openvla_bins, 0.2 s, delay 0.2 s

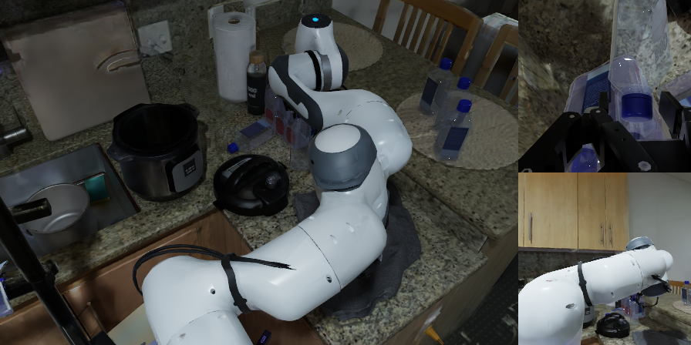R 133 -175 1269, 2 51 86, -100 7 -2, 50. Camera 1093, 0 -71 -70

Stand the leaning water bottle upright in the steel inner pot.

128 128 129 128 128 128 150
